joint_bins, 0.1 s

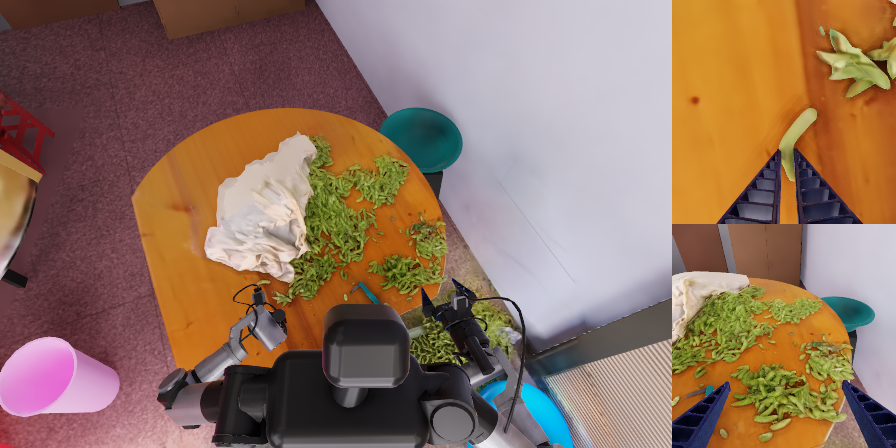R joints 41 -55 -8 -135 -21 2 -64, 346 -313 224, 93 27 -25, 28 -96 1, 103. L joints -8 46 -32 -129 19 90 23, 282 243 24, 33 10 -94, 29 -96 0, 14. Camera -81 44 1408, 48 -3 -88, -1 -100 2

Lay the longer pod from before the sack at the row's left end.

128 128 128 128 128 128 128 255 128 126 127 129 125 128 126 25
